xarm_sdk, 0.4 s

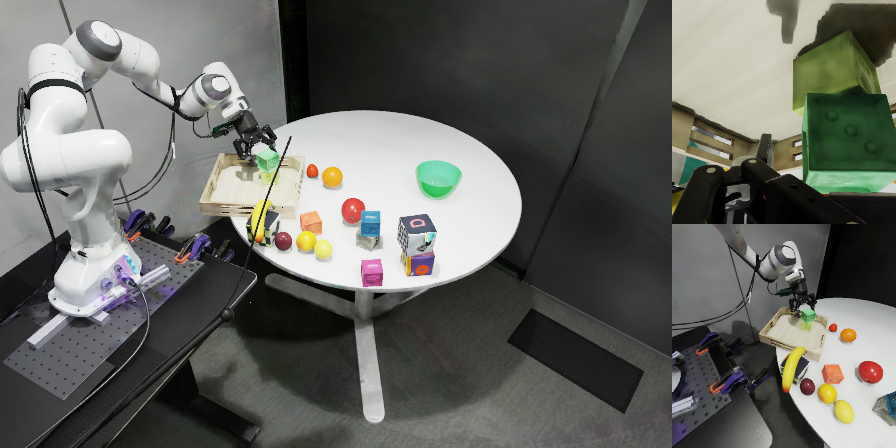R 613 -67 87, -18 -63 -75, 96 -26 0, 88. Camera -551 -917 1039, 68 34 -65, 46 -89 1
arm.set_servo_cartesian([612.7, -67.1, 87.5, -179.7, 41.2, 74.9])
arm.set_gripper_position(850)

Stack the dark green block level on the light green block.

arm.set_servo_cartesian([617.1, -67.3, 88.2, -179.7, 41.8, 75.3])
